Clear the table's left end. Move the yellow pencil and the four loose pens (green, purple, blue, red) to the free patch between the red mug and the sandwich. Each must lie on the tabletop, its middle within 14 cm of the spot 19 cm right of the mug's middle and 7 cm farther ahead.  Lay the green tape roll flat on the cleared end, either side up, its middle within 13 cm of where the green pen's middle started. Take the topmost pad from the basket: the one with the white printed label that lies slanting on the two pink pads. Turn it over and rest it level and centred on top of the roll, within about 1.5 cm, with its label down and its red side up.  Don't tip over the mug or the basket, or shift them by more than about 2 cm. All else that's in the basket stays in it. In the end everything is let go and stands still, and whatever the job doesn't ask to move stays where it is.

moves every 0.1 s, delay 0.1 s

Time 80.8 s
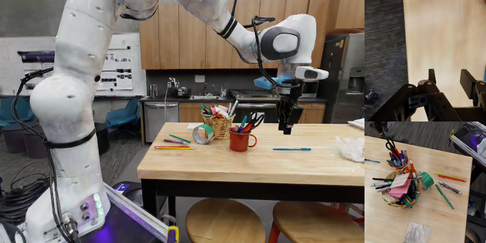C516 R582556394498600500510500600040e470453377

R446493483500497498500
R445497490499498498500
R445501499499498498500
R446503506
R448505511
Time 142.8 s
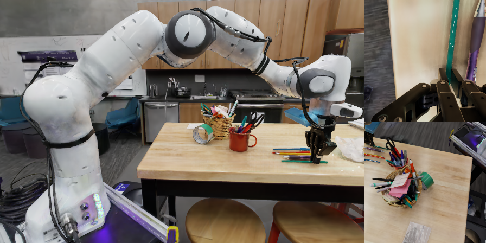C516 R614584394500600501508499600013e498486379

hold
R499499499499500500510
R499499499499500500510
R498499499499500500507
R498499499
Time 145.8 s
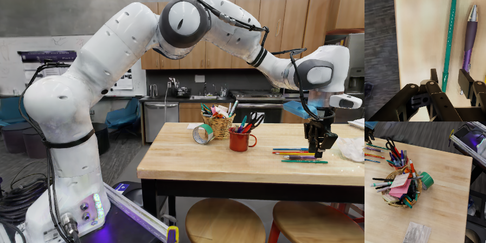C516 R611576393502600502507498600037e494478378

R440489501515489498500
R438490501515489498500
R438489501515489497500
R440488502516489496500
R442488503516489496500
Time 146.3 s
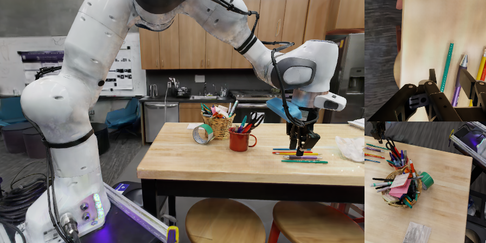C516 R592573392503598517497483598038e481461374

R444487503515489495500
R447487504515489495500
R449486506514489494500
R451486511514489494500
R454486514514489493500
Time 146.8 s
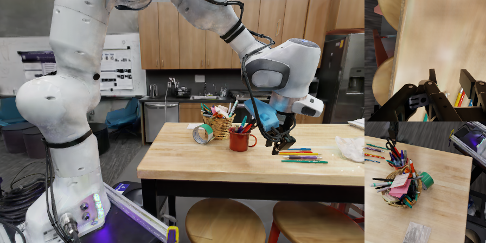C516 R572572394503594534485467593038e468450369

R457485520514490493500
R460485524514490493500
R463484527514490493500
R464483529514490493500
R465482530515490493500
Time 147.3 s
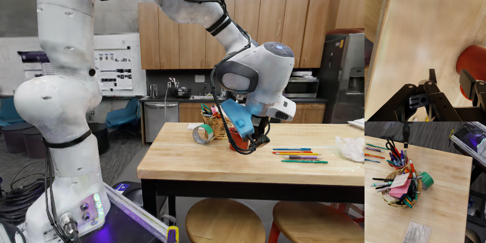C516 R556570400502588547475455586038e457444368

R465481531515490493500
R466479532516489494500
R466478533516489494500
R467477534516489493500
R468477536516489493500
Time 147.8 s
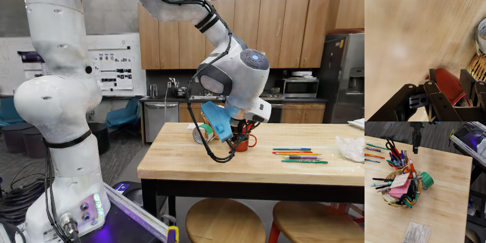C516 R539568411500579561464443574038e447441368

R468477537516490493500
R469476538516490493500
R469476538516490493500
R470475538516490492500
R482478530513492493500
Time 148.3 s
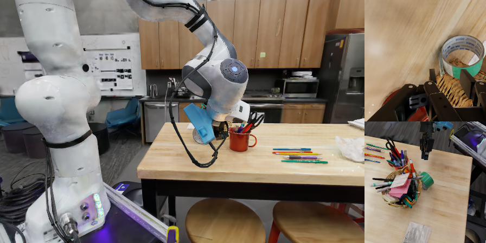C516 R525565421496570571455435561038e440439369

R485479528512493493500
R488480527512494494500
R489481528512494494500
R495482524510495494500
R500485523508496495500
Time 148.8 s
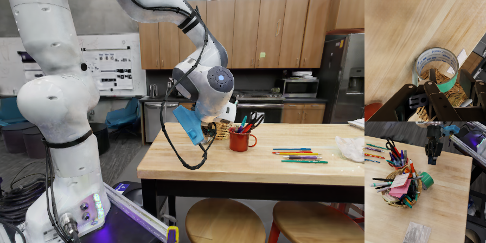C516 R514563429492562578449430550038e436438369

R504487522508497495500
R505489522507497495500
R506490521507498495500
R508492520506498496500
R509493520506498496500
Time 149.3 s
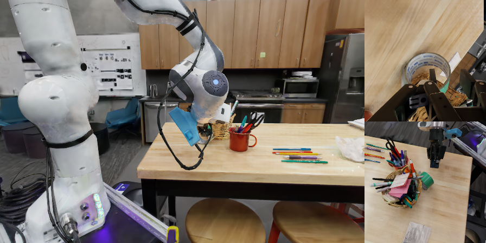C516 R511564433491560580447429547038e435438369

R510494520506498496500
R511495519506498496500
R513495517505498496500
R514494515505499496500
R515493513505499496500
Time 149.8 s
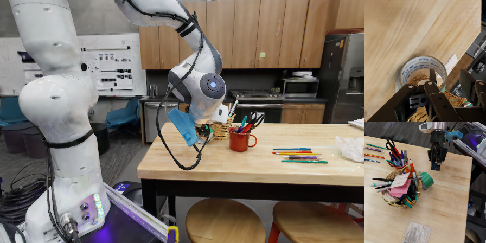C516 R509564436491558581447429546038e436438370

R516492513505499496500
R515492513504499496500
R515492513504499496500
R514493511504499497500
R512495508503499498500
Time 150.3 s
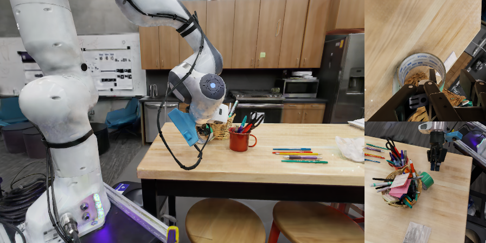C516 R510564437492557581445429545038e436438370

R508497505
R504499502
hold
hold
R499498498
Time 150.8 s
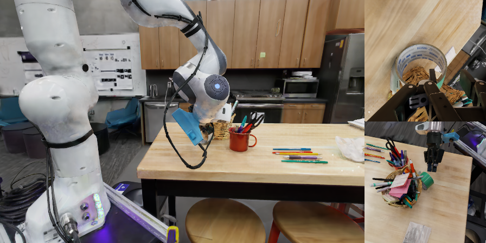C516 R513563439492556583444429542038e439439370

R499498498
R499498499
R498499499
R498499499
R498499499
R498499499
R498499499
R497504507
R497509515
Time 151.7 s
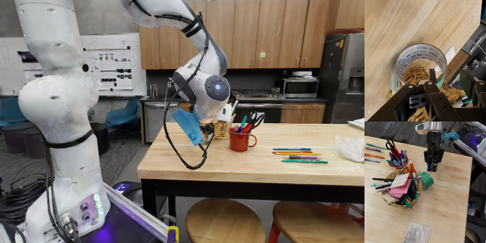C516 R514563439492555583444429542038e440439371

R496513520
R497518521
R499521519
R502519514
R504518513497500499500
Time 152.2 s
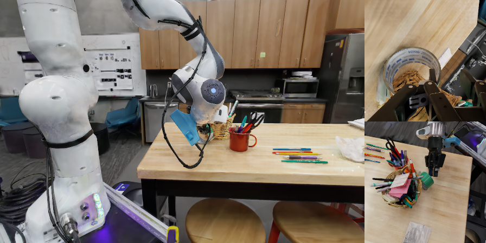C516 R511564445491553584444428540038e441439372

R506516512497501499500
R506515512497501499500
R505516512497501499500
R504516512497501499500
R504516511497501499500
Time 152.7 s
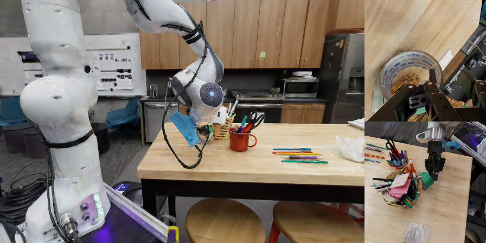C516 R511567449491553584444428540038e443440373

R504515509497500499500
R505513507497500500500
R506511505497501500500
R506511503497501499500
R505510503497501499500
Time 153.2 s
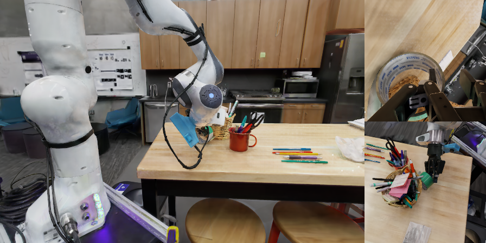C516 R510568450491553584444428540038e445441374

R505510503497501499462
R504509503498500500462
R503506502498500500465
R503504500499500500474
R502501499500501500483
